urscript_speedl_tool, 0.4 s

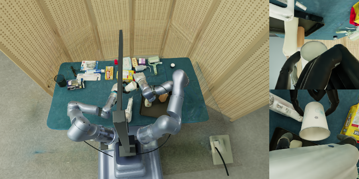R 20 1046 615, -22 97 -7, -27 1 96, 103, tips 1 67 147, -5 159 144, -16 79 90, -33 76 77, -52 81 73. L -40 1089 598, 84 49 25, -28 0 96, 56, tips 3 76 143, 15 122 161, 23 70 97, 37 78 83, 50 83 70. Camera 1271, 1 88 48, 100 -1 0

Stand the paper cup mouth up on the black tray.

speedl(in_tool([0.020, 0.000, 0.022, -0.01, -0.02, 0.00]), a=5) # right
rq_move(49) # right
set_thumb([0.000, 0.024, -0.012]) # right
set_index([-0.002, -0.023, 0.004]) # right
set_middle([0.000, 0.000, 0.000]) # right
set_ring([0.000, 0.000, 0.000]) # right
set_little([0.000, 0.000, 0.000]) # right
speedl(in_tool([0.000, 0.000, 0.000, 0.00, 0.00, 0.00]), a=5) # left
rq_move(124) # left
set_thumb([0.000, 0.000, 0.000]) # left
set_index([0.000, 0.000, 0.000]) # left
set_middle([0.000, 0.000, 0.000]) # left
set_ring([0.000, 0.000, 0.000]) # left
set_little([0.000, 0.000, 0.000]) # left
